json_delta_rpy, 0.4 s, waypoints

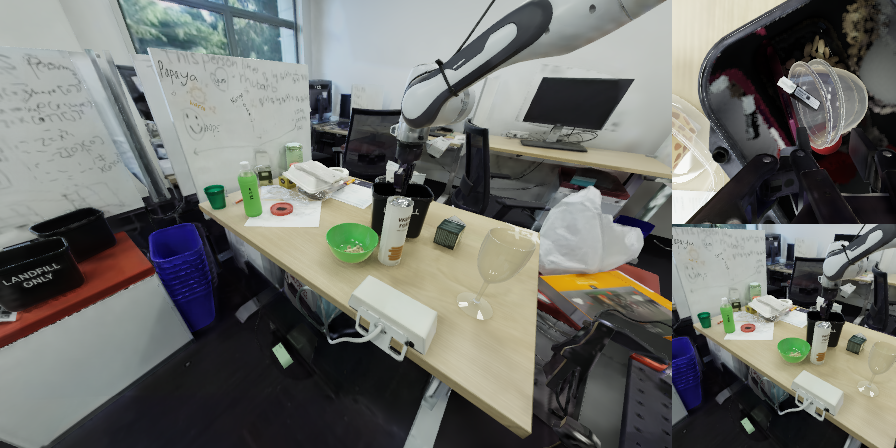R 713 -149 152, 0 -1 -100, -30 95 -1, 36. Camera 330 450 451, 65 -54 -53, -63 -78 3

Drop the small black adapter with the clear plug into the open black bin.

{"arm": {"position": {"x": -0.6, "y": 1.0, "z": 54.6}, "rotation": {"roll": 0.3, "pitch": 0.1, "yaw": 0.0}, "grip": 0.45}}
